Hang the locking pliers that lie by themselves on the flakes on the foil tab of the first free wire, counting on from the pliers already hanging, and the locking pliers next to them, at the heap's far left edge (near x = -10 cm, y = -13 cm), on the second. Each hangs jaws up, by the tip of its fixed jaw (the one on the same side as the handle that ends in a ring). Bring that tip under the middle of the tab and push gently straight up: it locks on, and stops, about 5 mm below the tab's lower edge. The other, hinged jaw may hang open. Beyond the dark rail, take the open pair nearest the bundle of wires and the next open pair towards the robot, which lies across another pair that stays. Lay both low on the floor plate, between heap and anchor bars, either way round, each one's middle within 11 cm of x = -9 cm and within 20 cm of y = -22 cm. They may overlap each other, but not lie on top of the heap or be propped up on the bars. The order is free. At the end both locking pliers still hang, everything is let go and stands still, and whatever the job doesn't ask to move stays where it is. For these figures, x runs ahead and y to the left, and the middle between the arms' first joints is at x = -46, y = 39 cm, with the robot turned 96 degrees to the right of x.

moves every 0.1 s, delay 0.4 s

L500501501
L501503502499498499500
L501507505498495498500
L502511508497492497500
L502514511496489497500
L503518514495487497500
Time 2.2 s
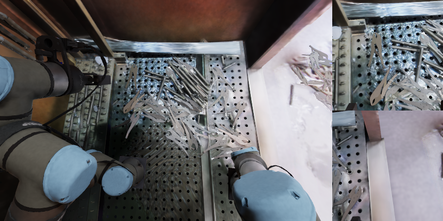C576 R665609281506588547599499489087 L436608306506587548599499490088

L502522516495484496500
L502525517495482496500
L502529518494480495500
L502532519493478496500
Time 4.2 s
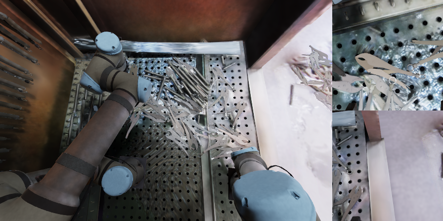C576 R665609281506588547599499489087 L435672330479598502516501599088

L491544494497474506500
L491541493498476506500
L492538492499478507500
L493535491499480507500
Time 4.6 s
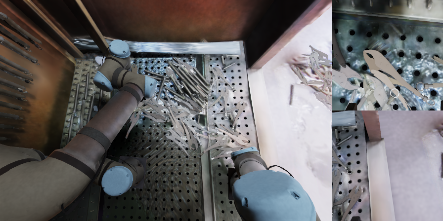C576 R665609281506588547599499489087 L433690329473596490479504598088

L493531492499482506500
L494527493499485505500
L494522493499487504500
L496518494499490504500
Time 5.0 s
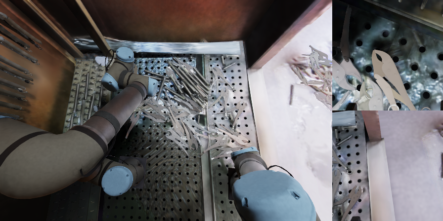C576 R665609281506588547599499489087 L430704327470593480452503588088

L496513495499492503500
L498509497499496502500
L499504499
hold
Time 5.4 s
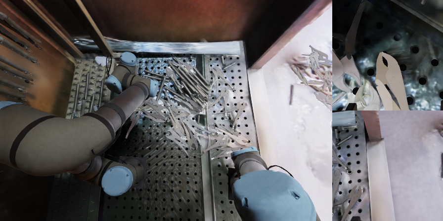C576 R665609281506588547599499489087 L428711325469592475439501579088

hold
hold
hold
L500500500500500500478
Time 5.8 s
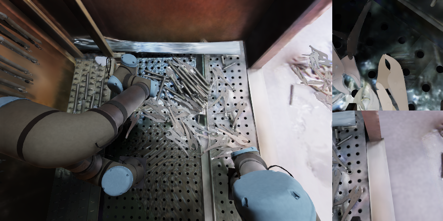C576 R665609281506588547599499489087 L427714324468591472435500576088

L500500500500500500478
L500500500500500500479
L500500500500500500495
hold
hold
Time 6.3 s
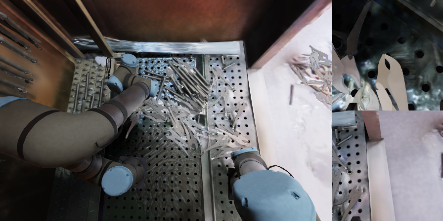C576 R665609281506588547599499489087 L427714324468591472435500576079

L497509498
L491533493
L483560484
L477575475500501500500
L477569471
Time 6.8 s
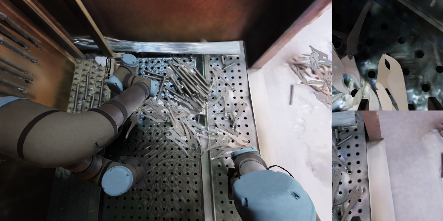C576 R665609281506588547599499489087 L427714324468591472435500576066

L483548476
L491523487
L497506496
hold
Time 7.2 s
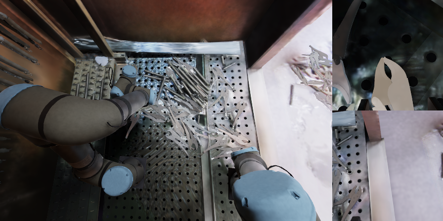C576 R665609281506588547599499489087 L421734318468591473435500576066

hold
hold
L500499500500501500493
L500499500500501500493
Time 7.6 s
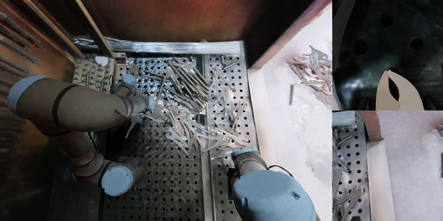C576 R665609281506588547599499489087 L418743314468591473436500577066

L500498500500501500460
L501498501500500500460
L501498501500500500460
L501498501500500500460
L497498503501503500460
L493498504501506500460
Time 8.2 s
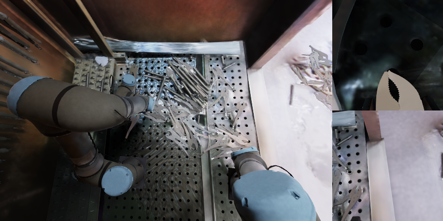C576 R665609281506588547599499489087 L418743314468591473436500577056

L489499506500510500490
L488500505500510500490
L489500505500509500490
L490501504500507500490
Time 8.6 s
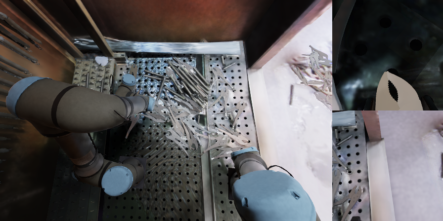C576 R665609281506588547599499489087 L417743314467591474439500579054

L492501504500507500490
L492501504500507500490
L493501503500506500490
L493501503499505501490
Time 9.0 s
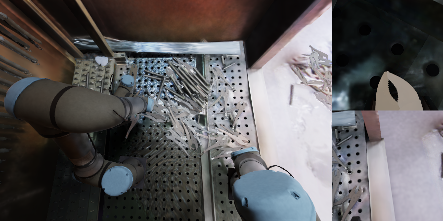C576 R665609281506588547599499489087 L414742316464591478447500585054

L494501502499505501490
L494501503500505500490
L495501502500505500490
L495501502500504500490
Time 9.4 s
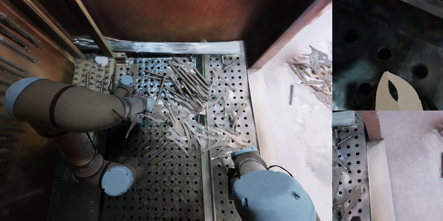C576 R665609281506588547599499489087 L411742318463591481455500589054

L496501501500503500490
L497501501500503500490
L497501501
L497501501499503500490
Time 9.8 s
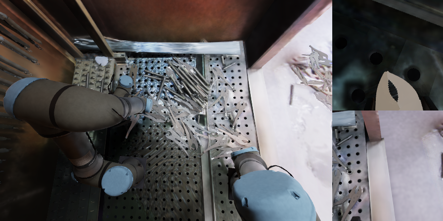C576 R665609281506588547599499489087 L409742319461591483460500592054

L497501501
L497501502500503500490
L497501502
L497501502500503501490
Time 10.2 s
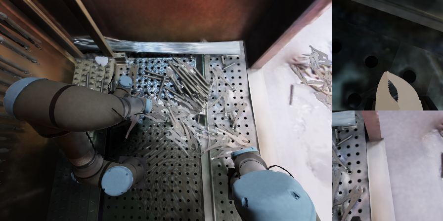C576 R665609281506588547599499489087 L409742320461591485463500593054

L497501501
L497501501500503500490
L498501502
L497501501500503500490
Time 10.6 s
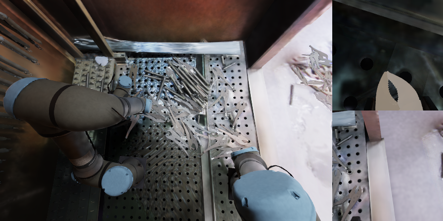C576 R665609281506588547599499489087 L408742321461591486466500594054

L498500501
L498501500
hold
L499502499500500500517
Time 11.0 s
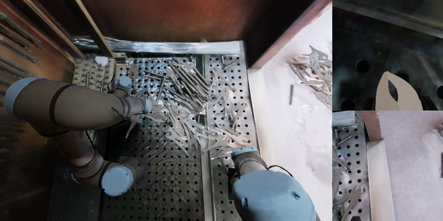C576 R665609281506588547599499489087 L407742321460591487469500595054

L499501500500500500517
L500501500499500500517
L500501500499500500512
hold
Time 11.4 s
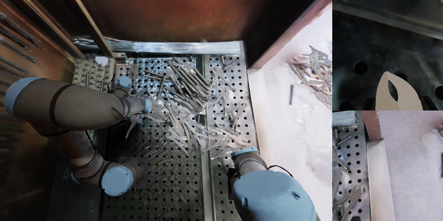C576 R665609281506588547599499489087 L407742321460591488470500595054

hold
hold
hold
L506500501500495500500
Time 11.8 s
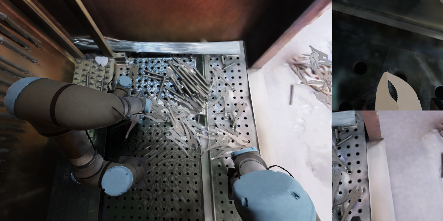C576 R665609281506588547599499489087 L407743322460591487470500595071

L511501503500490500500
L511500504500491500500
L511501505500492500500
L512500506500491500500
L511500506501491500500
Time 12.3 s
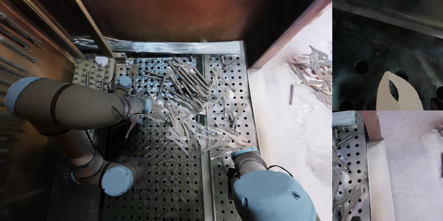C576 R665609281506588547599499489087 L408743322461591485464500593071

L510500506500491500500
L511501507500490500500
L511501507500491500500
L511501507500491500500
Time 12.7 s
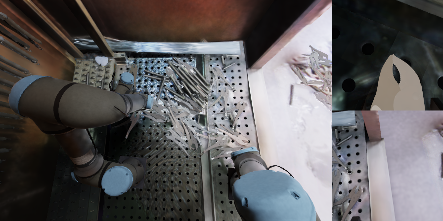C576 R665609281506588547599499489087 L412743323463591480454500589071

L511500507500491500500
L510500508500492500500
L510500507500491500500
L511501507500490500500
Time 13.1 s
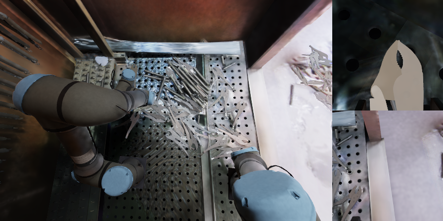C576 R665609281506588547599499489087 L415743325465591477446500584071

L510501507500491500500
L509501506500492500500
L510500506500492500500
L510500507500491500500
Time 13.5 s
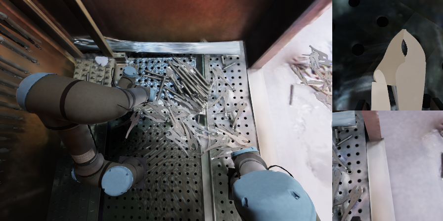C576 R665609281506588547599499489087 L419743328468591473437500577071

L506499504500495500500
L503498503
L501498501500500500495
L501497502500500500495
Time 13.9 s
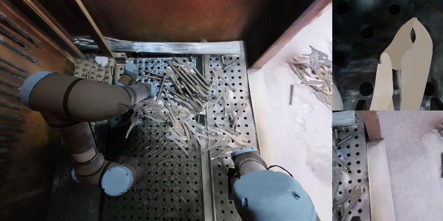C576 R665609281506588547599499489087 L423744330471591469427500569071

L499497504501500500488
L497497506501500500492
L497498506501500500493
L496498506500500500491
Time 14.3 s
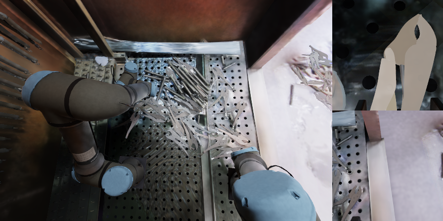C576 R665609281506588547599499489087 L423744330472590468426501568066

L495500505500500500491
L494500505500500500491
L495500505
L496499504
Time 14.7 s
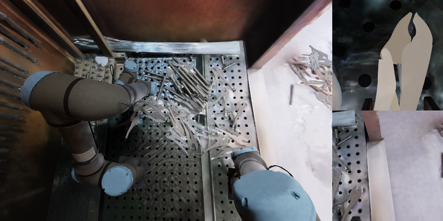C576 R665609281506588547599499489087 L423743332472591469426500567058

L498500503500500501460
L499500501500500501460
L499500501500500501460
L499500500500500500468
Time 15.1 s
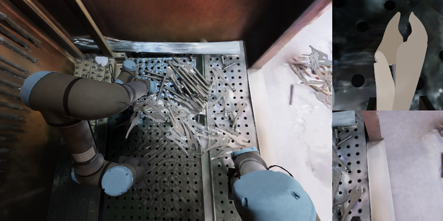C576 R665609281506588547599499489087 L421743333472591469426500567049

L500496499500500500477
L500495501500500500477
L501488500500500500477
L501485501
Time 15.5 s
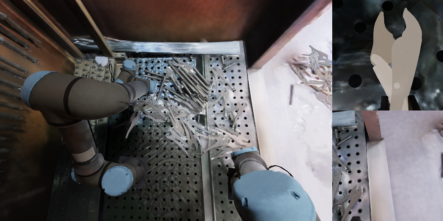C576 R665609281506588547599499489087 L421743333471590468426500567023

L501485502
L500492501
L500497501
L501498502
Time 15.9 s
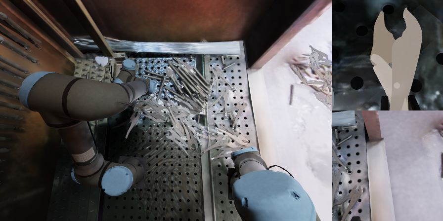C576 R665609281506588547599499489087 L420740333471590468426500567024

L501498502
L501498502
L500498501
hold
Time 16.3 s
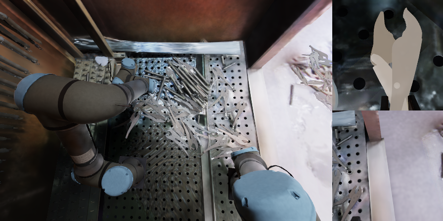C576 R665609281506588547599499489087 L420738333471590468426500567024

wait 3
L500494502500501502490
L501477506499503506490
L502455511498505512490
L503439513497507515490
L503439512498507515490
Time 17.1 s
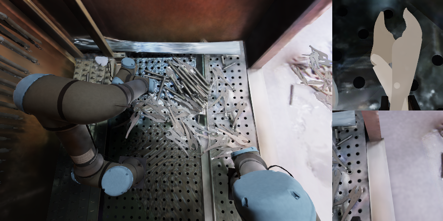C576 R665609281506588547599499489087 L420738333471590468426500567024

L502455509499506511490
L501478504500503505490
L500494501
hold
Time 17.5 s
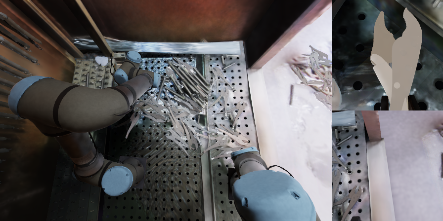C576 R665609281506588547599499489087 L421719337454583469432490573024

hold
hold
L497500502500501501490
L491498508501503502490
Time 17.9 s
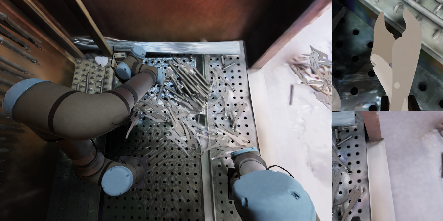C576 R665609281506588547599499489087 L422714338450581470435487575024

L481495518503507505490
L471492528504511508490
L463487536504514511490
L456481543504516513490
L451474547504518516490
L447467550504519520490
L445458550503519523490
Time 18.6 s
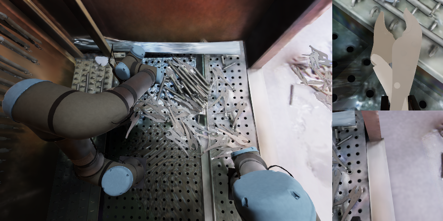C576 R665609281506588547599499489087 L413711347440578480446479581024

L446449549502517525490
L448441544501515527490
L451435539500513529490
L456431532499510530490
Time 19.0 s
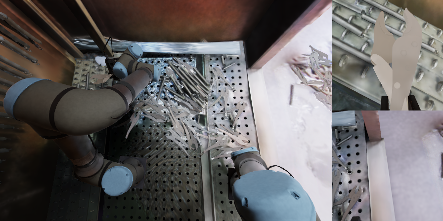C576 R665609281506588547599499489087 L394699365421562500472465589024

L462428525498507531490
L469428517498504530490
L474431510497502529490
L481436504497499527490
